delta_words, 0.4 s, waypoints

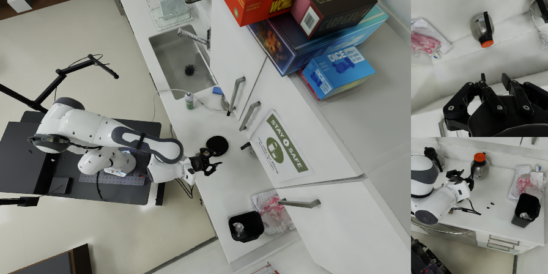R 67 908 181, 86 42 29, -18 -28 94, 42. Camera 1296, 0 95 31, 100 0 0

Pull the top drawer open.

R left 63 down 103 near 108 tipaway 17 cw 8 tipleft 7 close 1
